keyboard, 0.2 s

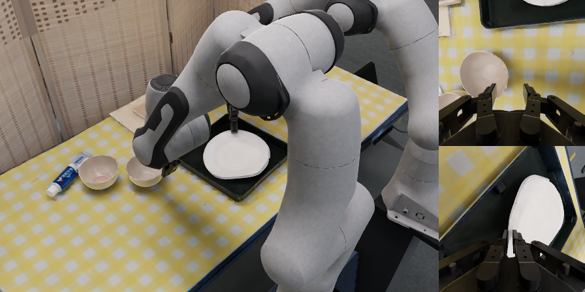R 49 957 1114, 7 81 -58, 4 -59 -81, 8. L -166 893 874, -15 98 16, 70 22 -68, 43. Camera 1008, 0 68 73, 100 0 0

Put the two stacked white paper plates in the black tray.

R> a1 f2 w1 z23 L> x1
